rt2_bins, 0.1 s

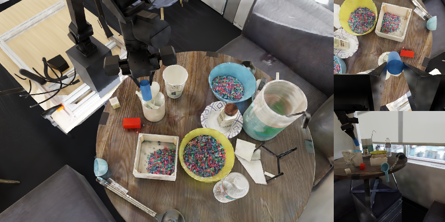R 421 -50 218, 29 -16 -94, -62 -78 -6, 25. Camera 703 -281 744, -30 34 -89, 75 66 1

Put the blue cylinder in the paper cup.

0 130 162 122 131 140 162 255
